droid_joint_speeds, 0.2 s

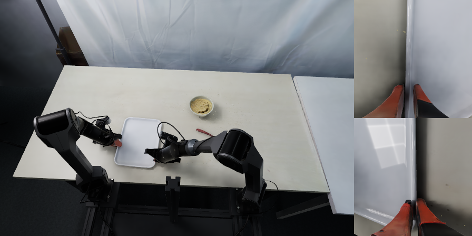R joints 65 111 -52 47 8 24, 153 89 20, 13 48 -87, -1 -87 -49, 6. L joints 24 102 -31 -44 45 64, 212 283 18, 7 -50 -86, -2 -87 50, 8. Camera -195 -21 931, 53 3 -85, 7 -100 1

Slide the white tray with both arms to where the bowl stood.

[-0.01, 0.00, 0.01, 0.06, -0.01, -0.10, 0.81, 0.00, 0.02, -0.02, 0.01, 0.03, 0.01, 0.81]
